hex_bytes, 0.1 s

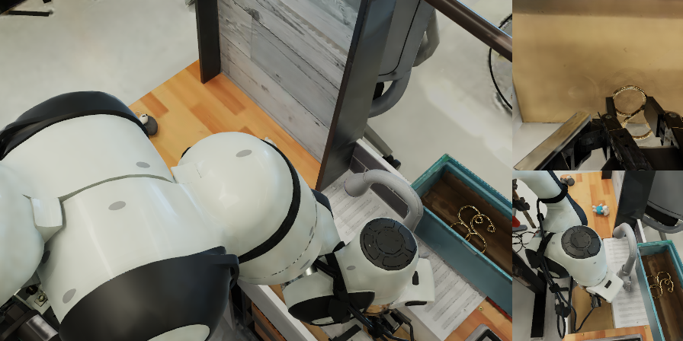R 182 969 257, 7 100 2, -69 3 72, 34. Camera 1033, 0 87 49, 100 0 0

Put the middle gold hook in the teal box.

7FA7D372E7FD7D880FFED
